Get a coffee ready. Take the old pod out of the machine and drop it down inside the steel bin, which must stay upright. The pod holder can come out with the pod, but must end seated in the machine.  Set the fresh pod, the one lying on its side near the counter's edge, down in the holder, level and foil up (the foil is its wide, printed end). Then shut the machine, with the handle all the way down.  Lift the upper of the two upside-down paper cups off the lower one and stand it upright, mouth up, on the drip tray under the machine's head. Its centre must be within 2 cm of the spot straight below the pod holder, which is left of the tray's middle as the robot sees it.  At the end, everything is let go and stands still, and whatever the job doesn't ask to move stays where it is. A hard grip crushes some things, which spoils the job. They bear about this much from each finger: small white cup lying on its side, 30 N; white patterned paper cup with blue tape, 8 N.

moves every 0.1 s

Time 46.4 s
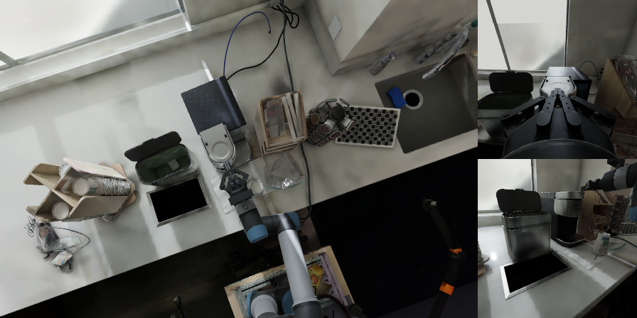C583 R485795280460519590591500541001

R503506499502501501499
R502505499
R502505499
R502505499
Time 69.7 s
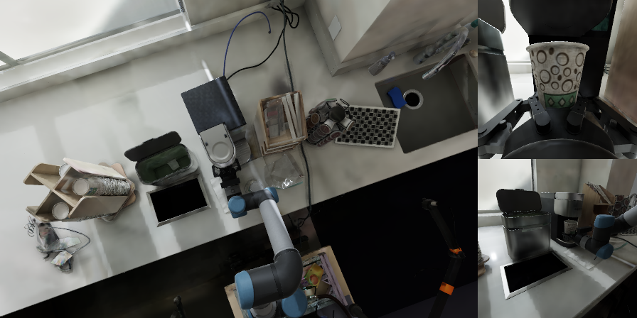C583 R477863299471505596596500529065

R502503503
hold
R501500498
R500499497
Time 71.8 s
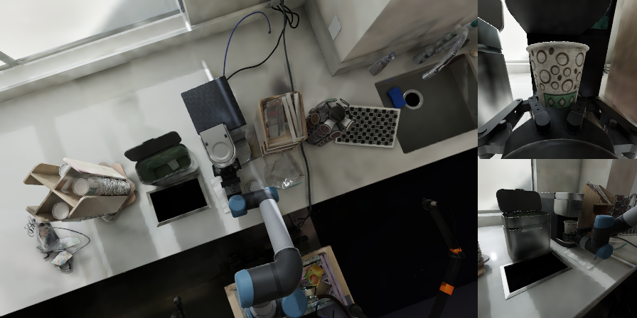C583 R478864300472505596596500528065

R500507500
R500508500
R500508500
R501507500
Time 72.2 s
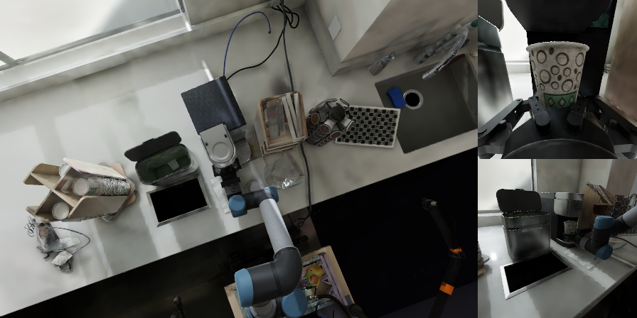C583 R478864300472505596596500528065

R501506500
R501505500499500500520
R501504500499500500520
R501504500499500500520
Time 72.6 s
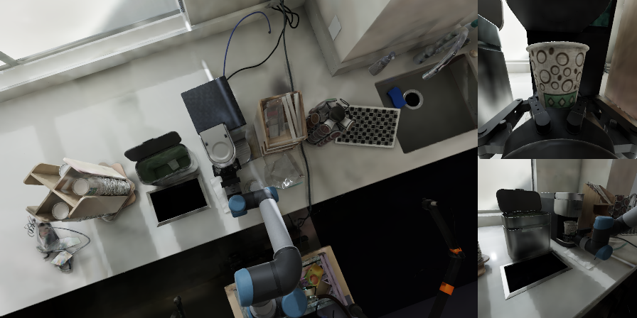C583 R478865300472505596596500528071

R501504500499500500520
R500503500500500500509
R500502500
hold
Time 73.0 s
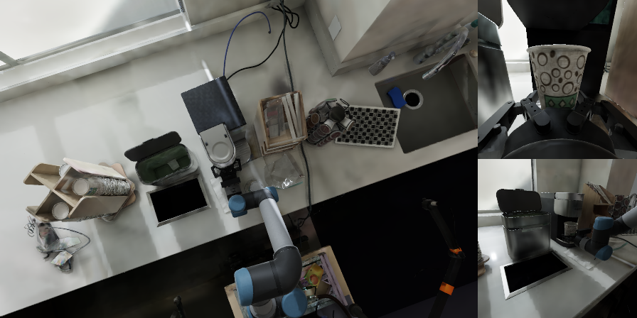C583 R478866300472505596596500529085

hold
hold
hold
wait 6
R505492484
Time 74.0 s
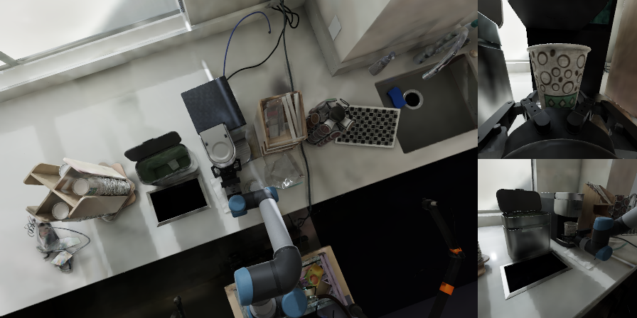C583 R478866300471505596596500529085

R514480454
R518475439
R516477446
R512483461
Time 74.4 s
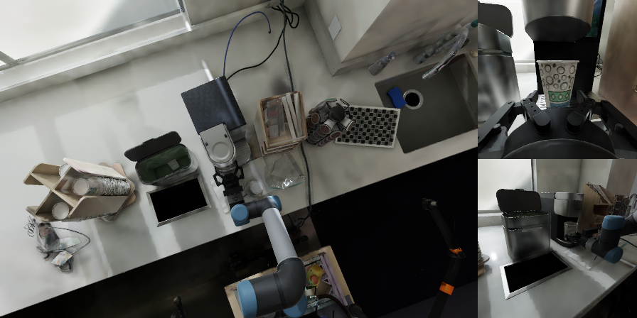C583 R481862290472505596596500528085

R507490477
R504494489
R502496495
R501497498
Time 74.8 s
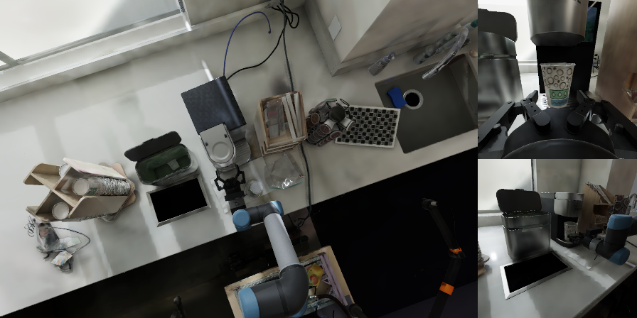C583 R482860285472505596596500528085

R500498500
R500498500
hold
hold
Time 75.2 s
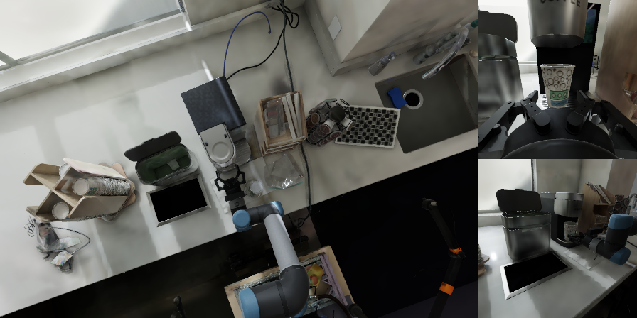C583 R482859284472505596596500528085

hold
hold
hold
hold
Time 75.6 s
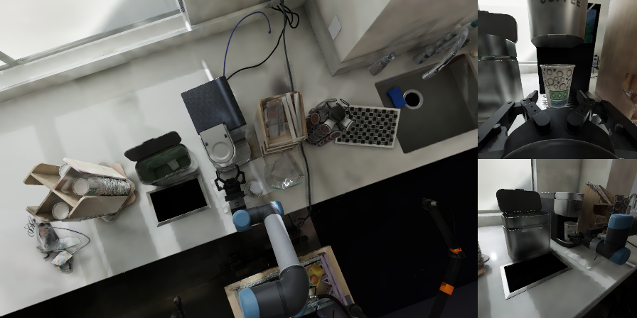C583 R482859284472505596596500529085

hold
hold
hold
hold
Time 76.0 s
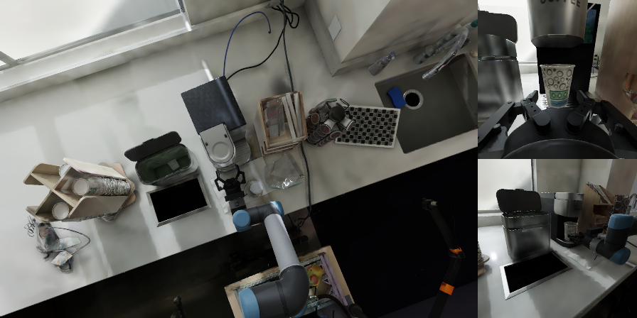C583 R482859284472505596596500529085

hold
hold
hold
hold
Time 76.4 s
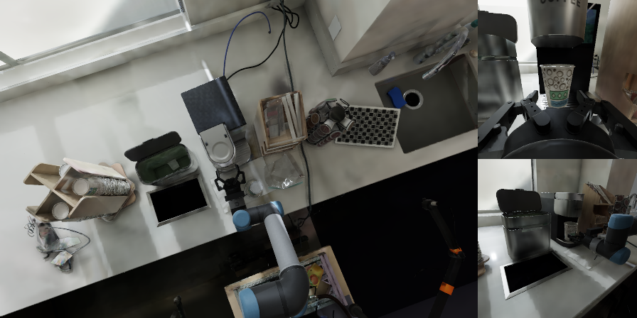C583 R482859284472505596596500529085

done
